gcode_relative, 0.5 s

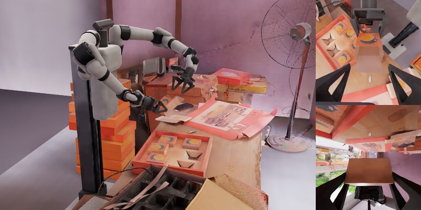R 353 -64 191, 58 67 -47, -78 63 -6, 79. L 418 26 271, -36 -52 -78, -78 63 -6, 89. Camera 906 -1661 824, -32 88 -34, 94 34 0

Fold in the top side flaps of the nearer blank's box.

T1 G91 G1 X-0.3 Y-0.3 Z1.2 A-0.2 B0.0 C0.1 S76.1
T2 G91 G1 X-2.2 Y-5.2 Z-7.8 A-0.2 B-0.2 C0.0 S90.0
